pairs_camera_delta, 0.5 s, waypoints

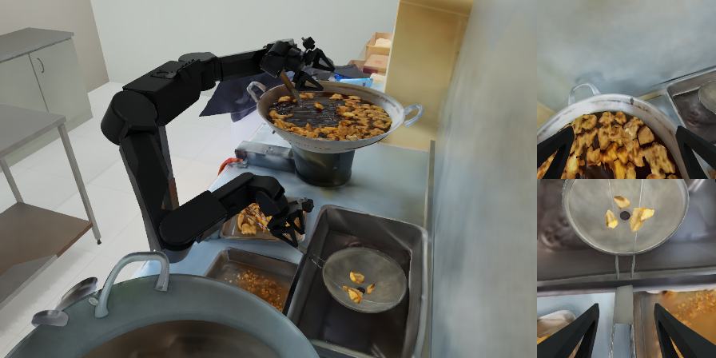R 84 168 1138, 52 81 27, -40 52 -76, 54. L 181 -320 1252, 88 47 -7, -43 74 -52, 99. Camera 924, 0 -83 -56

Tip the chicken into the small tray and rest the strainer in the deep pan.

R: position x=-2 y=+18 z=+18 rotation rx=+1.3 ry=-0.6 rz=+1.4 grip=+2
